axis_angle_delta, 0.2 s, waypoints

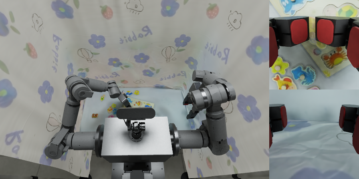R 313 -425 156, 2 1 -100, 100 3 2, 106. L 437 94 38, 14 -16 -98, -82 -57 -3, 2. Camera -193 -5 1245, 55 1 -83, -1 -100 -2

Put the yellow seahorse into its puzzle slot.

right position: 0.0 0.0 0.0; rotation: -0.24 0.89 0.39 0.1
left position: 0.0 0.5 -1.6; rotation: 0.67 -0.03 0.74 1.4; gripper: 0.0
